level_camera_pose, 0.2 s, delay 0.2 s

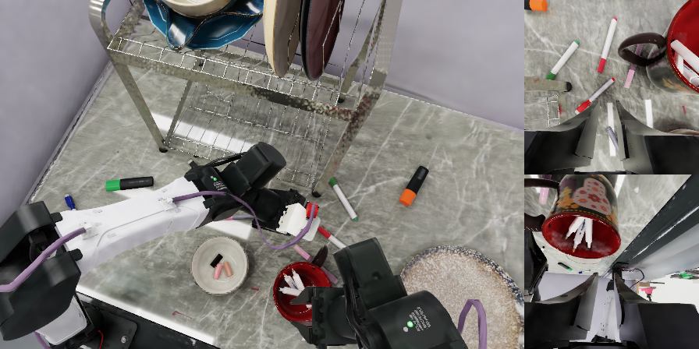R 68 601 -25, -27 96 -1, -2 -1 -100, 28. L 64 685 144, 75 62 -25, -39 11 -91, 27. Camera 760, 0 94 34, 100 0 0
R517650244473596499498499400028 L516671286575562475461511409027

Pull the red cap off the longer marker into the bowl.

R517651244473596499498498400028 L523672288574554461445517418027
